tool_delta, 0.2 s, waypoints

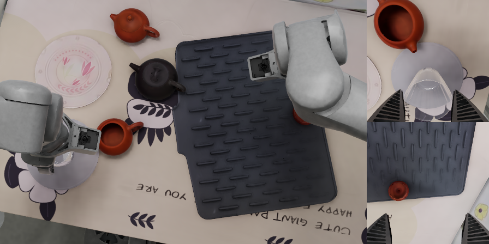R 248 878 302, 28 94 22, -16 -18 97, 119. L -267 965 161, -18 98 2, -13 0 -99, 81. Base. Camera 1035, 0 98 22, 100 0 0

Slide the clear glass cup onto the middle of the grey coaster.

R500500500500500500500 L500500500500500500498 B500500500
